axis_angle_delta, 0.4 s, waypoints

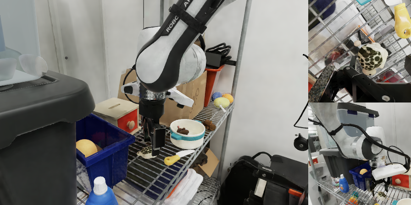R 656 -65 41, 0 1 -100, -83 56 1, 78. Camera 351 325 377, 57 -74 -35, -79 -61 2

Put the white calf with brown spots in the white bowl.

position: 1.0 -0.4 -2.6; rotation: -0.89 -0.23 -0.39 0.9; gripper: 3.8
